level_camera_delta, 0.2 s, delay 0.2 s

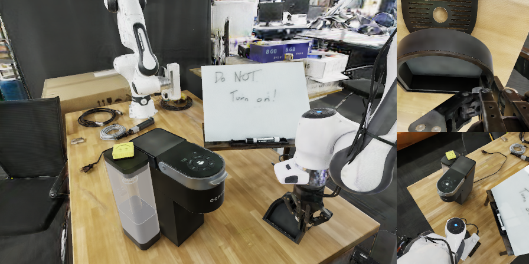R 278 584 484, 4 100 -7, 67 -8 -73, 9. Camera 669, -2 48 88, 100 4 0

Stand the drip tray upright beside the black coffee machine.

R449520472475500538491
